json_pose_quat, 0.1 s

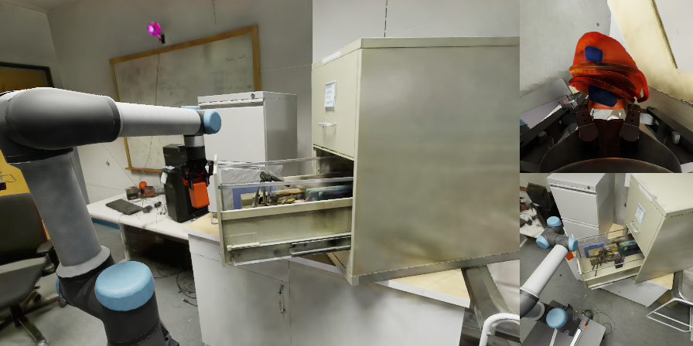R 428 183 323, 0 1 -100, 91 -41 0, 53. Camera -253 -555 592, 81 53 -24, 54 -84 -5
{"arm": {"position": [0.428, 0.183, 0.323], "rotation": [0.002, -0.839, -0.545, -0.002], "gripper": 0.053}}

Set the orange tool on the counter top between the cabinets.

{"arm": {"position": [0.432, 0.179, 0.323], "rotation": [0.002, -0.838, -0.545, -0.002], "gripper": 0.014}}
